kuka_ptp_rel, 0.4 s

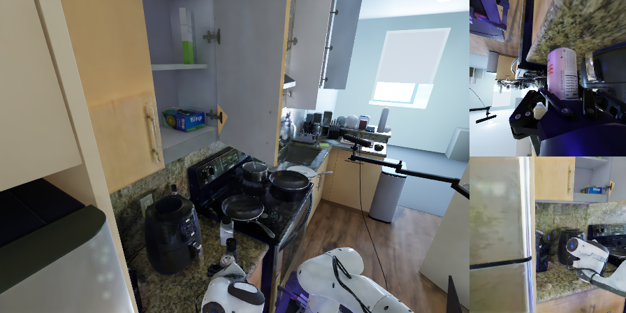R joints -39 -78 88 -152 20 124 80, 379 82 192, 36 -81 -47, 91 41 -1, 66. Camera 24 671 986, 44 -80 -40, -88 -48 0

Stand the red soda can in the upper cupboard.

PTP_REL {A1 0.02, A2 -0.07, A3 0.09, A4 -0.01, A5 0.10, A6 -0.01, A7 0.08}
GRIP(65.5)
